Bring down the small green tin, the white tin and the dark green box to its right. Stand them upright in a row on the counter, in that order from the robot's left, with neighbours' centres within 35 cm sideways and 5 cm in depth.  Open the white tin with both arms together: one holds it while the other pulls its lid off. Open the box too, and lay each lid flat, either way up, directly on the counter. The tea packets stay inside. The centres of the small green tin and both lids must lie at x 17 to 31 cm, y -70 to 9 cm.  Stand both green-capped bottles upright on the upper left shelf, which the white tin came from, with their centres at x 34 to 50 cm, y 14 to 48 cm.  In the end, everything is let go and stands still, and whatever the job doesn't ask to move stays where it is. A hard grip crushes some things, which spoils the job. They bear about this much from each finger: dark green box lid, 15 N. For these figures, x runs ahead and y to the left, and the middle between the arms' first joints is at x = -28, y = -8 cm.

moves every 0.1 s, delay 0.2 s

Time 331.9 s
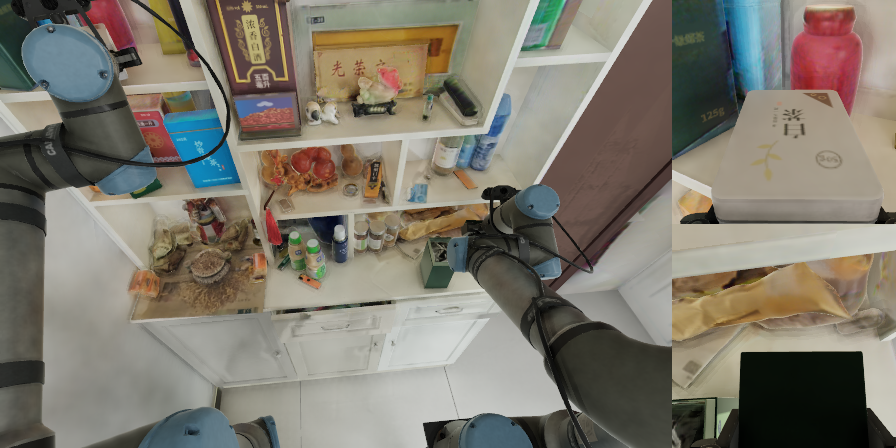C550 R605699404502590543600500496075 L390567405452535580586500552078

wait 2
R499522500497499500500
R499569496493496500500
R498609487490494501500
R499600482491495501500
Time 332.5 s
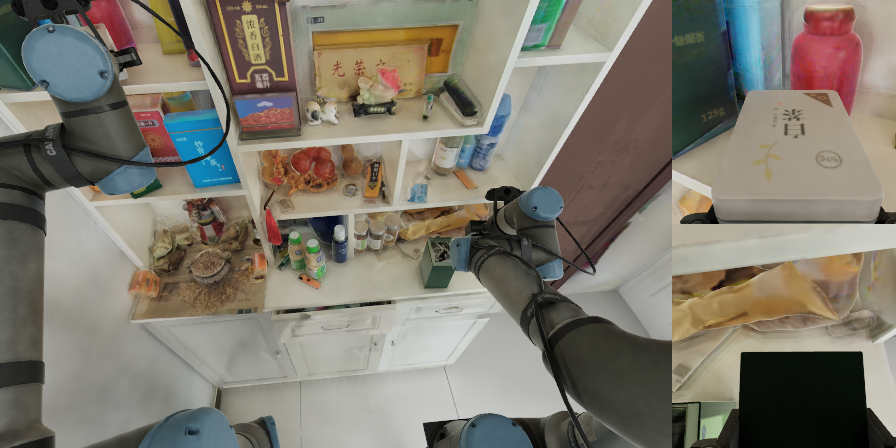C550 R606704404502591542600500497075 L390567405452535580586500552078

R500552488495497501500
R500514496
hold
hold
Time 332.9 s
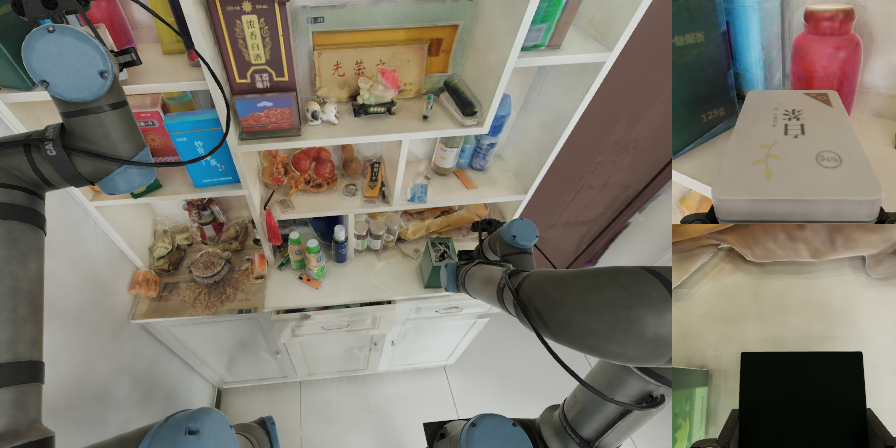C550 R606732400499594534600501502075 L390567405452535580586500552078

hold
R500506500
R500511500
R500515500
R500515500
